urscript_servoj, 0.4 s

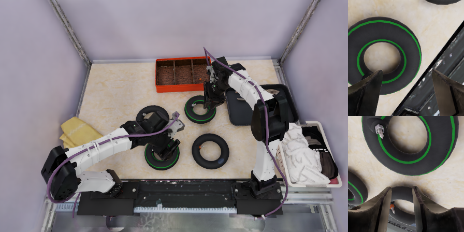R joints 20 115 99 -59 -16 15, 370 -115 117, 11 34 -93, 12 -94 -33, 31. L joints -50 72 50 -40 12 -2, 149 78 114, 13 -49 -86, -79 -58 21, 72. Camera -160 10 979, 48 4 -88, 1 -100 -4
servoj([0.3457, 2.0109, 1.7257, -1.0316, -0.2732, 0.2647]) # right
rq_move(162) # right
servoj([-0.8792, 1.2562, 0.8642, -0.6910, 0.2036, -0.0277]) # left
rq_move(40) # left

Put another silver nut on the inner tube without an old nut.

servoj([0.0953, 2.0344, 1.8125, -1.2955, -0.1402, -0.2376]) # right
rq_move(161) # right
servoj([-1.1044, 1.4040, 0.9963, -0.8411, -0.0413, -0.1293]) # left
